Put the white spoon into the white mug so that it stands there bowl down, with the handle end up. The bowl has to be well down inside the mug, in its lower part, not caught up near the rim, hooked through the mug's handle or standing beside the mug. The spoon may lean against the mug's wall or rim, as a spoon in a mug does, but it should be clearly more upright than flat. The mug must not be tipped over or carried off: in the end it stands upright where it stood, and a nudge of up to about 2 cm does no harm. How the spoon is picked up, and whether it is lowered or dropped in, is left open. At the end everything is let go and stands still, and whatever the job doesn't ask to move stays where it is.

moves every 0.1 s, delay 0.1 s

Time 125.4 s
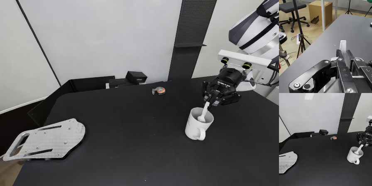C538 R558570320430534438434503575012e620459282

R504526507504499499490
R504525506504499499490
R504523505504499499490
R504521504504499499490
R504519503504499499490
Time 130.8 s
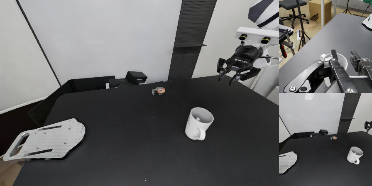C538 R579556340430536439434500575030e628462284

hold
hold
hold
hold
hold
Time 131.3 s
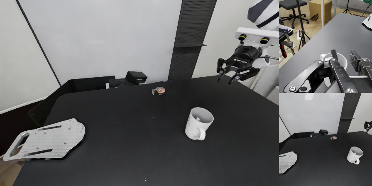C538 R579556340430536439434500575030e628463285

hold
hold
hold
hold
hold
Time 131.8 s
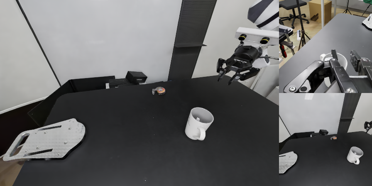C538 R579556340430536439434500575030e628463285

hold
hold
hold
hold
hold
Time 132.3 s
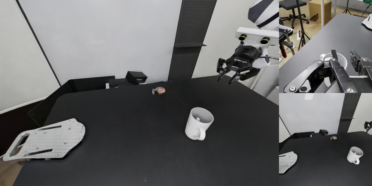C538 R579556340430536439434500575030e629463285

done
